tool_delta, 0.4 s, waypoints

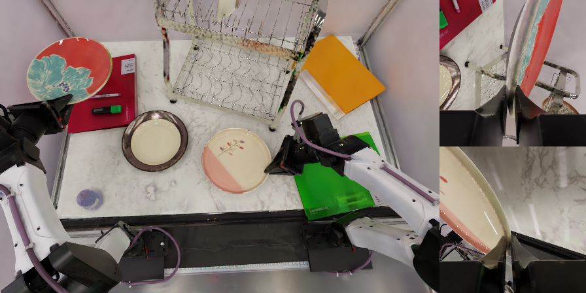R 155 720 196, -57 81 14, 76 59 -27, 5. L -382 546 324, -4 46 89, -3 -89 46, 8. Camera 815, 1 94 35, 100 -1 0

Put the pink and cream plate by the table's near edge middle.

R503525534500501499495 L501496501502500499492
